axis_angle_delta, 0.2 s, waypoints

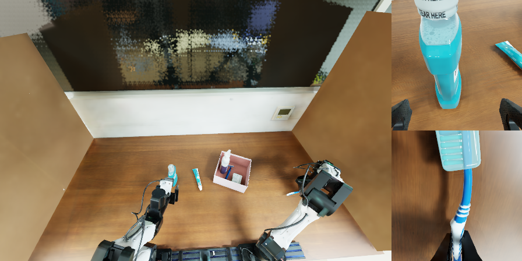R 263 -582 34, 1 -2 -100, -99 -17 -1, 8. L 302 165 100, 87 -22 -45, -24 -97 1, 72. Camera -64 55 897, 70 -4 -71, -5 -100 1

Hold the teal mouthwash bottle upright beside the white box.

right position: 0.7 -1.0 3.4; rotation: -0.74 -0.68 0.00 3.3; gripper: 0.3
left position: -0.6 0.7 -1.2; rotation: 0.35 0.58 0.73 2.6
